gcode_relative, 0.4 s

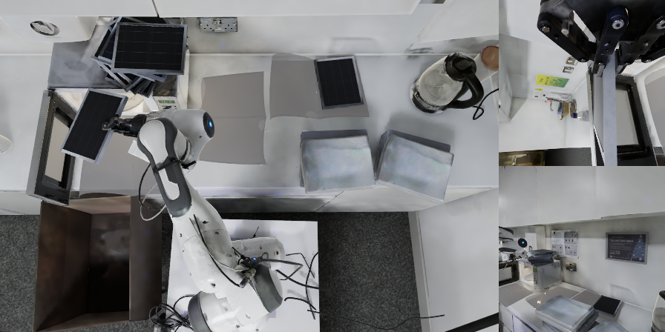R 362 411 360, 9 92 -39, -4 -38 -92, 15. Camera -14 3 1410, 25 -1 -97, 3 -100 2

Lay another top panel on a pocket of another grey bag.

G91 G1 X-35.2 Y1.9 Z-70.1 A-3.9 B3.7 C11.5 S0.2
